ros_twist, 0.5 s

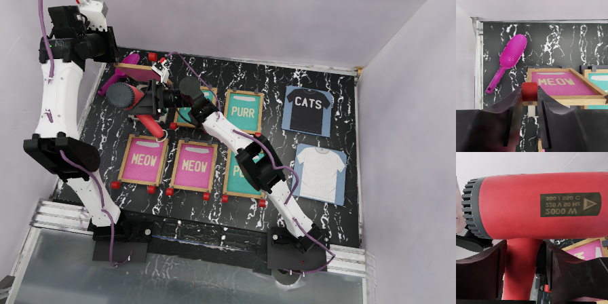R 359 246 223, -11 99 9, 38 13 -92, 54. L 563 347 232, 76 -6 -65, -8 -100 0, 20. Camera 38 -43 856, 30 0 -95, 4 -100 1

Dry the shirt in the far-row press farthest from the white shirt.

right_twist: {linear: {x: 0.022, y: -0.036, z: 0.004}, angular: {x: -0.03, y: 0.08, z: 0.05}}
right_gripper: {position: 0.035}
left_twist: {linear: {x: 0.000, y: 0.000, z: 0.000}, angular: {x: 0.00, y: 0.00, z: 0.00}}
left_gripper: {position: 0.017}
